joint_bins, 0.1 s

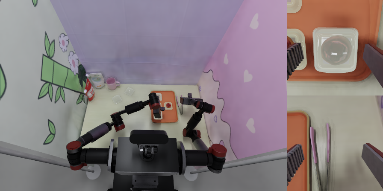R joints 139 -97 -79 -112 -13 124 -15, 470 -327 117, 57 -2 -82, -4 -100 0, 70. L joints -142 -125 151 -60 -37 96 13, 374 -108 51, 0 -24 -97, -100 -2 0, 69. Camera -119 31 1220, 49 -1 -87, 1 -100 2

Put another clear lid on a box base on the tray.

128 128 128 128 128 128 128 255 123 127 124 129 126 131 128 254
